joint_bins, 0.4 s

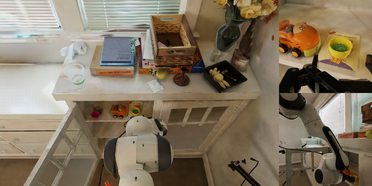R joints -10 47 -7 -111 156 131 14, 701 -149 64, 92 5 -39, 6 -100 0, 83. Camera 96 -23 1143, 59 -14 -79, -23 -97 0

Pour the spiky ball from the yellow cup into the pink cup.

119 128 136 129 126 130 123 238
